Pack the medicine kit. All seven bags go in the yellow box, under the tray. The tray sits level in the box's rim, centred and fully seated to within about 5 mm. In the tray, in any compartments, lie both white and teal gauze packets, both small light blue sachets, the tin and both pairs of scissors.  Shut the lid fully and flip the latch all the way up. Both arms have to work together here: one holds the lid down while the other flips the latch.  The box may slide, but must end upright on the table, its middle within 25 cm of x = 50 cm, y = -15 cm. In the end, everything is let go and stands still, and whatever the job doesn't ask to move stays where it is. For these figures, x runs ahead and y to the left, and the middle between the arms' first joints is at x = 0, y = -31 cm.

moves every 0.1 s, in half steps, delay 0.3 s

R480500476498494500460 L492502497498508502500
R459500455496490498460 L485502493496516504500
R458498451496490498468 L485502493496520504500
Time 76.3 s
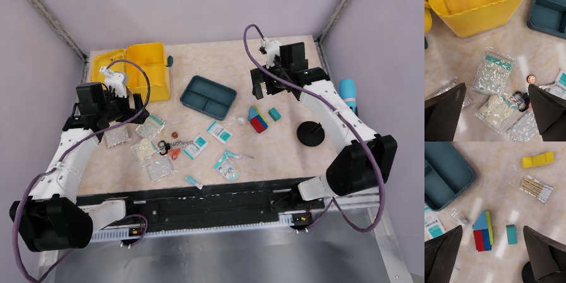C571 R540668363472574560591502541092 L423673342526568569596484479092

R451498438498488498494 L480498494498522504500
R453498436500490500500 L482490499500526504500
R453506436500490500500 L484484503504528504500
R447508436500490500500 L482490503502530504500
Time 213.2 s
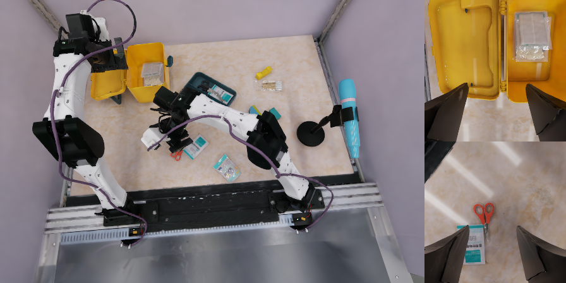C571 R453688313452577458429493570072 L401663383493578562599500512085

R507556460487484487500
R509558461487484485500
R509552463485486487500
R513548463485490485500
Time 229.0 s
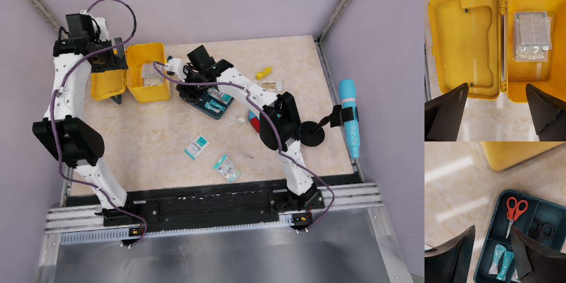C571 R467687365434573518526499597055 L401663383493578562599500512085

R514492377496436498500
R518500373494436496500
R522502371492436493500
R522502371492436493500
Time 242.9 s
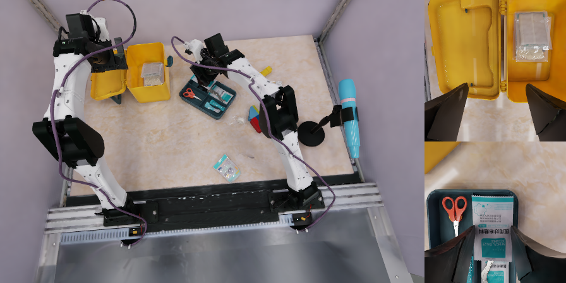C571 R481693391442572539556500583054 L401663383493578562599500512085

R500508498
R500508500
R502514500 L520496502502500500460
R502520502 L540492503502500500460
R504526502 L558492504504500500461
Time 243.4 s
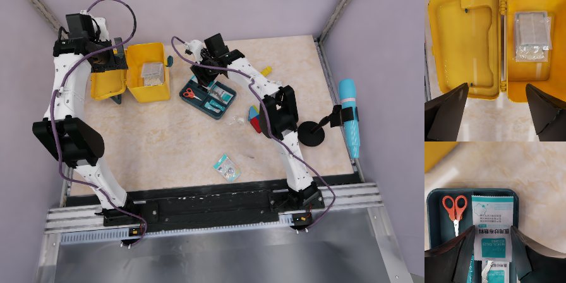C571 R481693391442572538556500583054 L401663383493578562599500512085

R504532504 L574490506504500500486
R504532504500500500514 L578494506506498500491
R504532502500500500511 L574496506508496501500
R504530502498500500510 L570500505508494501500
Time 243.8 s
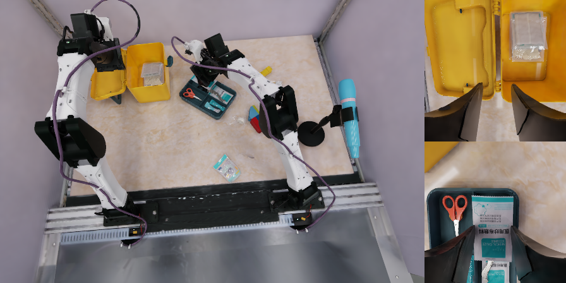C571 R481693391442572538556500583054 L406663383493578562599500511037

R502524502 L570496507510492501500
R506490502 L563488509512492501500
R512460501 L557488510512492501500
R514440501500498500500 L548490508510494501500
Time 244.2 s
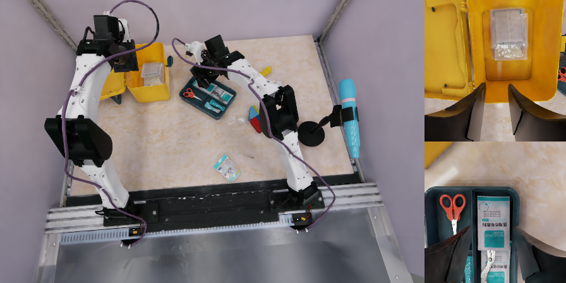C571 R481695391443572538556500583065 L419665383494579562600501509033

R540434495500496498500 L544494507510492501500
R563444487498494498500 L546498508508494501500
R580458478496492496500 L546502508508494501500
R592466475496492496512 L548506508508494501500
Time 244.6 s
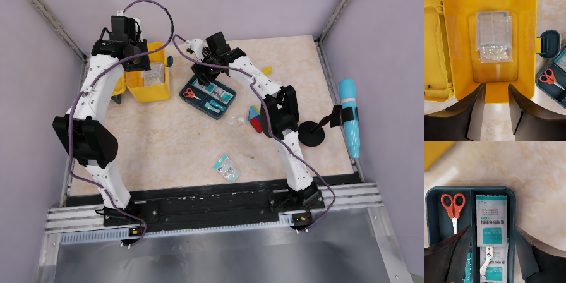C571 R482691392442572539556500583065 L428665384493577564600501509033

R590474477498490498512 L545512510506494500500
R582482474496488498509 L541518509506494500500
R582490478496488498500 L541526509504494500500
R584496480496488498500 L541534511504494500500
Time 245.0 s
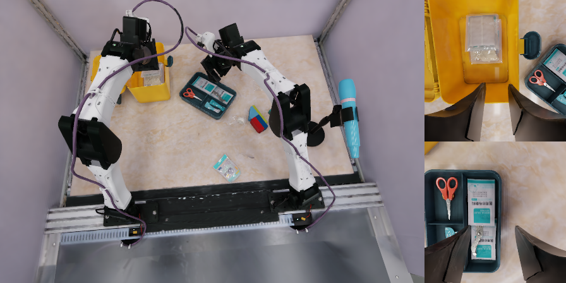C571 R495685391443573538555500583072 L436664385493574566600501509033

R582500478496488498500 L539538511502494500500
R584504480496488498500 L527538510
R583504484496486498500 L515534509
R579504484496486498500 L504532506498494502500
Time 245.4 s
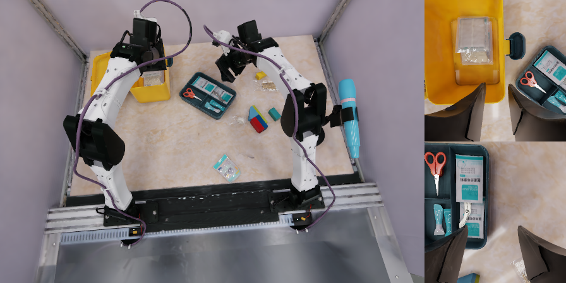C571 R508683391443574536553500585076 L442664385493572569600500510033

R582506482496486498500 L502528506498494502500
R582508480496486500500 L502528506
R578508478494486500500 L502528506
R578508478494486500500 L502526504
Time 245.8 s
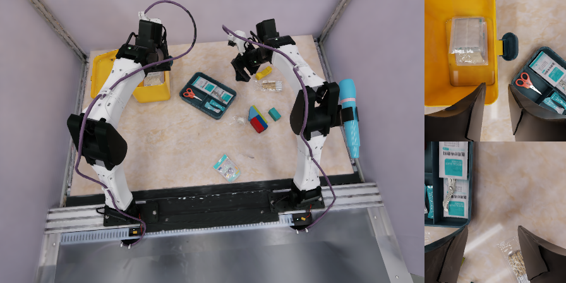C571 R523684392443575534551499586076 L445665385493572569599499510033

R580508478494486500500 L502520502
R574506482494484500500 L502508500
R575510484494484500500 L502496500
R571516487494484502500 L502494500
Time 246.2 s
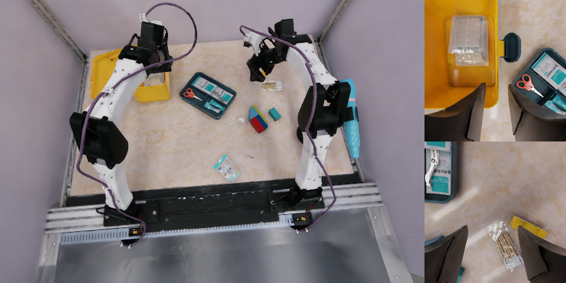C571 R537686392443576532548499588076 L444668386491573568599500512033

R563538485490486501500 L500496500
R542550479486488501500 L500496500
R522560478484488503500 L500496500
R506558480486488503500 L500496500
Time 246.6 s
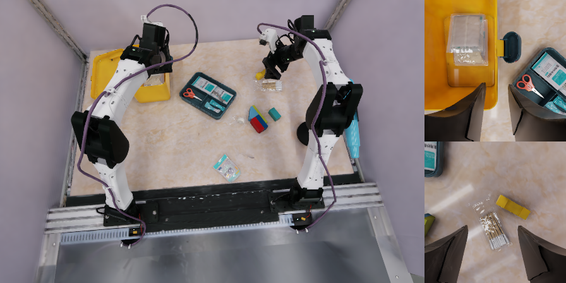C571 R551682393443575533545495589076 L445669386491573568599501513033

R501558484488490505500 L500496500
R501556486490492503500 L500496500
R503552486490494505500 L500496500
R501552484490496505500 L500496500
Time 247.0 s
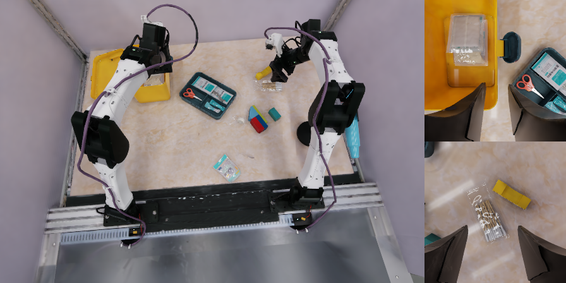C571 R557687392443577529542496591076 L445669386491573568599501513033

R499556484488496505500 L500496500
R499560484488496505500 L500496500
R499558486488496505500 L500496500
R499556486488496505500 L500496500
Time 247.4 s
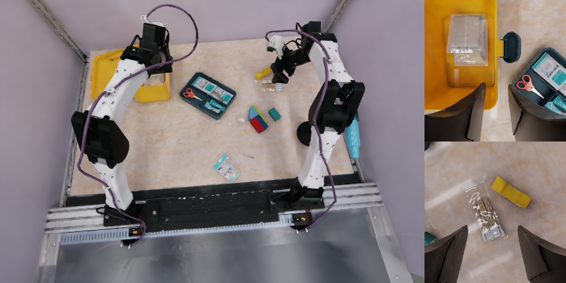C571 R558690392443577529540495592076 L445669386491573568599501513033

R497550484488498505500 L500496500
R495544484488498505500 L500496500
R493540483488498505500
R493538483488498505500 L500496500
